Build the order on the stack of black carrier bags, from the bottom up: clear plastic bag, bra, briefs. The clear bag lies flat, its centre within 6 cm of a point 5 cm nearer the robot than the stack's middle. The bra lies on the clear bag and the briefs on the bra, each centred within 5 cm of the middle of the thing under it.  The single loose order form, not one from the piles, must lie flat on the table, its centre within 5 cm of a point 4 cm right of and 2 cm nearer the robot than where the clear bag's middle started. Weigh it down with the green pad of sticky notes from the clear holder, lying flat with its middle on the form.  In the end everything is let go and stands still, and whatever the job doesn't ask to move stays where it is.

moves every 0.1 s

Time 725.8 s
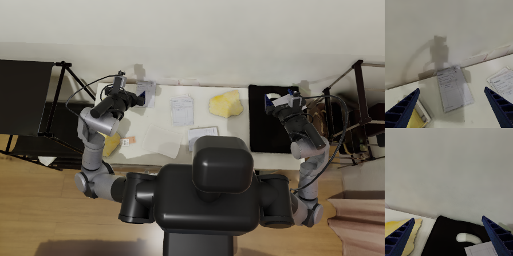C573 R593750367475525594597501525104e612762247 L438752372525559577595499469103e406753276

R507508501494502505460 L508507492494500502482
R513516501488504510460 L517514484488500504482
R517518502486505511460 L521514481487501506490
R517518503486504510460 L521515480487501505500e486471514
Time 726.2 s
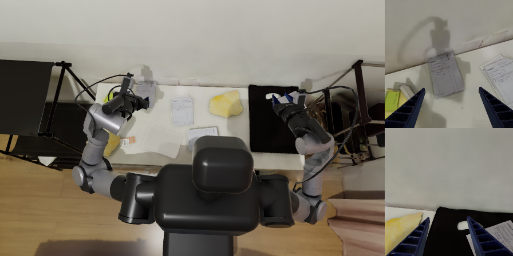C573 R598756368476538589597518519050e615760250 L445758366522572566595499470086e404748281

R517518503486504511460 L521515480486501505500e485466514
R517518502486505511460 L519516481486500506500
R517519502486505511474 L520516481486500506500
R516519503486504511492 L520516481486501505500e500474523
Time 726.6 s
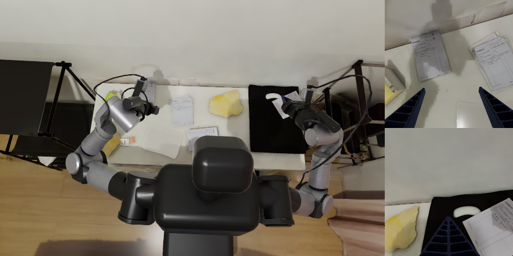C573 R604764368474552582593536507000e620755256 L453765357517585550595499470086e402739290

R517519502485504511500 L519515481487501505500e501472522
R517518502485505511500 L517515481487500506500
R517519502486505511500 L520515481486500506500
R516519502486505511500 L521515481486501505500e516487527
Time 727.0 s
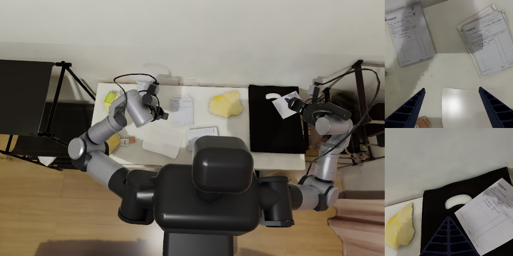C573 R611772369470563571586550492000e623750263 L461772349510594531596499470086e406732300

R515518502487505511500 L519514483487501504500e512484522
R512514502489503509500 L513512487490500504500
R510512501491503507500 L512510489492500503500
R506506501495502504500 L507505493495500502500
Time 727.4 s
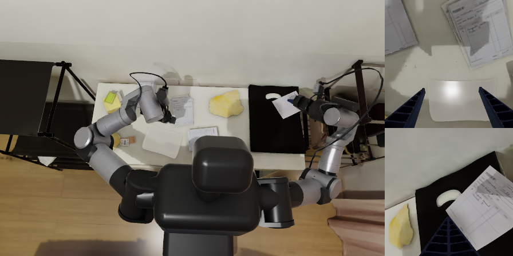C573 R616777370465569563579557480000e624747270 L467776344506598518595500470086e411729307

R504505501496501503500 L506504495496500502500e501483507
R505505501495501504500 L506505494496500502500e500480507
R505506501495501504500 L503504495496500502500
R504505501496501503500 L504503496496500501500
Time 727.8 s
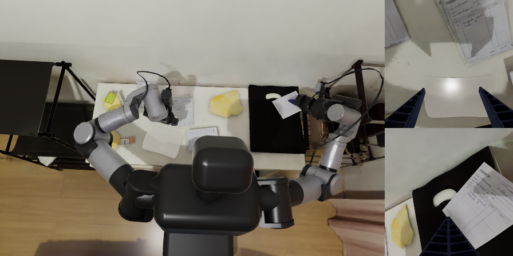C573 R617780370463572559576560475000e625745273 L469778341504599512595500470086e412724309

R503504500497501502500 L504503497497499501500
R503503500498501501500 L504503497498499501500e500484504
R503503500498501502500 L504503496498500501500e499479504
R503503500497501502500 L500502498498500502500
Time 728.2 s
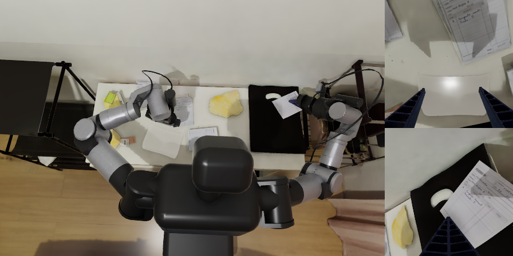C573 R619781370462573557574561472000e624744275 L471779340503600508595500470086e413720311

R502502500497500502500 L502502497
L502501499
Le500491501
Le499491501
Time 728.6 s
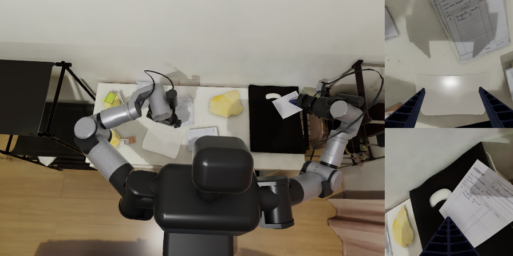C573 R619782370461573556573562471000e625743276 L472780339502600507595500470086e413719312

hold
hold
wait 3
R501503502
R501505503
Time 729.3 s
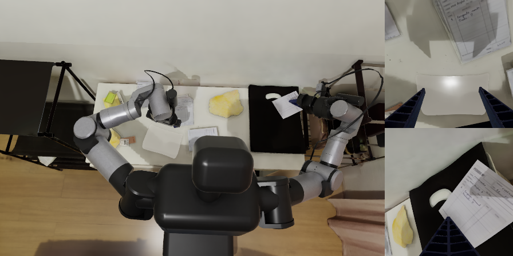C573 R619782370461573556573561471000e624743277 L472780339502600507595500470086e413718312

R501506503
R501507503
R501507504
R500506504
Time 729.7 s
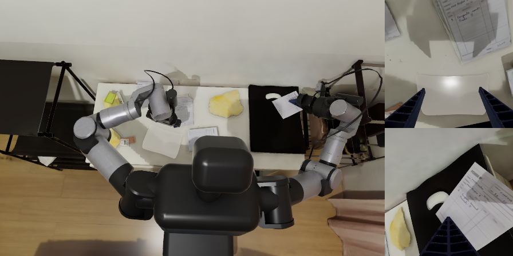C573 R620784372461573556573561471000e624743278 L471780339502600507595500470086e413718312

R500506504
R500507504
R500507503
R500507503
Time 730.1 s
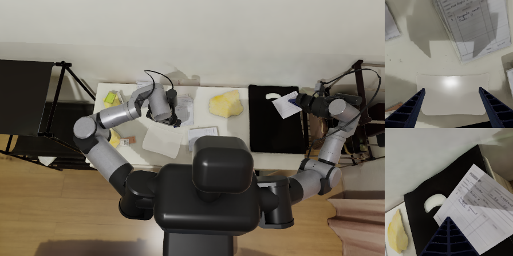C573 R620786373461573556573561471000e623743279 L472780339502600507595500470086e413718312

R501506504
R501506504
R500506504
R500507503
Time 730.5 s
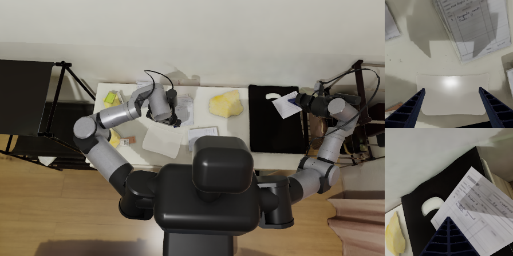C573 R620789374461573556573561471000e623743281 L472780339502600507595500470086e413718312

R500507504
R500507504
R500507504
R501507503
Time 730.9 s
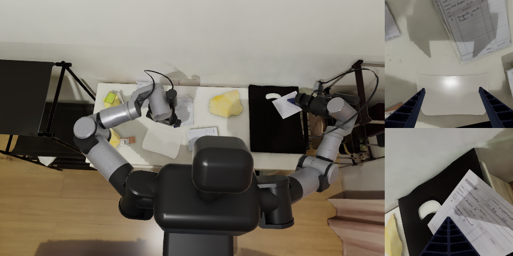C573 R621791376461573556573561471000e622743282 L472780339502600507595500470086e413718312

R500506502
R499506501
R499506500
R499506500
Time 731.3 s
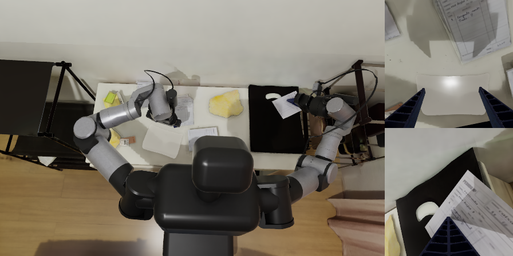C573 R621793376461573556573562471000e621744283 L472780339502600507595500470086e413718312

R500507500
R499507500
R499507500
R500500500
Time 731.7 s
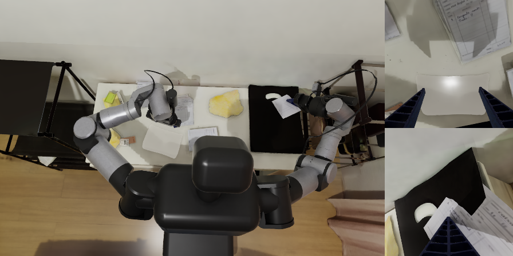C573 R621794376461573556573562471000e621744283 L472780339502600507595500470086e413718312

R500500500
hold
hold
hold
R501502500 L501513501
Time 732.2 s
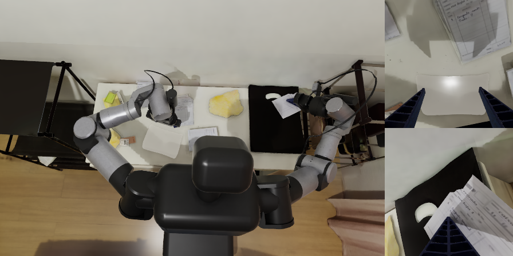C573 R621793376461573556573562471000e621744283 L472780340502600508596500470086e413718312

R500503500501501500500 L502526502499500500500
R499502493 L503533499
R497502486 L503532500e502505501
R494503479 L502523499e501499501
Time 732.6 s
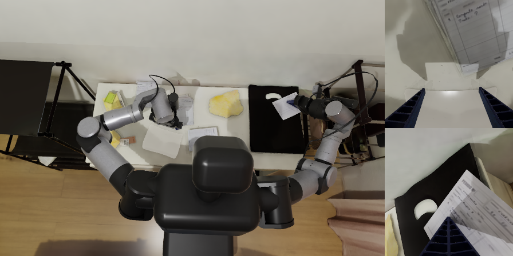C573 R621793373461572557573562471000e622746278 L473792340502600506595500470086e414722311

R492503474 L499513500
R492503472 L500507500
R493503472 L500505499
R493503472 L501504499
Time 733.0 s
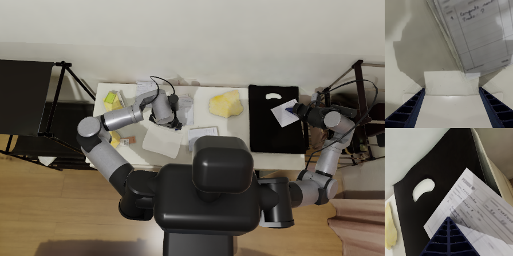C573 R618793363461572558573562471000e622750267 L472795340502600507596500471086e414722311

R493503471 L501504499
R493503471 L501504499e501495501
R493503472 L501502499e500494502
R493503472 L500502499
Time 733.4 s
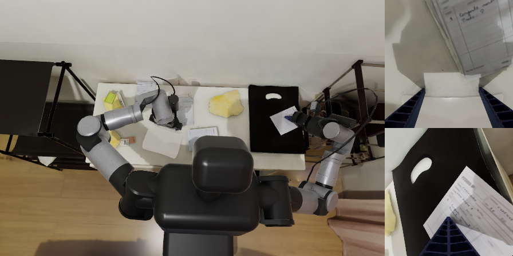C573 R616793353461572558573562472000e622753256 L472795341502600507595500470086e414721312

R493503471 L500502499
R493503471 L500502499
R493503471 L500502499
R493503471 L500502499
